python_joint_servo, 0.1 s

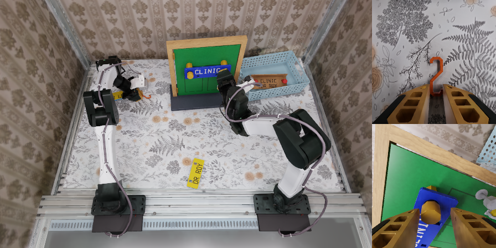R joints 33 101 48 52 29 67, 456 -113 219, 100 6 -3, 0 -40 -92, 41. L joints 5 154 137 -74 32 92, 512 272 13, 4 -52 -85, -100 -7 -1, 17. Camera -181 22 950, 49 3 -87, 0 -100 -3
right.servo_j([0.568, 1.766, 0.837, 0.907, 0.500, 1.176])
right.gripper.move(0.041)
left.servo_j([0.087, 2.679, 2.391, -1.288, 0.551, 1.610])
left.gripper.move(0.017)

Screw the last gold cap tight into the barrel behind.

right.servo_j([0.570, 1.761, 0.837, 0.917, 0.500, 1.178])
left.servo_j([0.086, 2.675, 2.387, -1.288, 0.527, 1.614])
left.gripper.move(0.000)
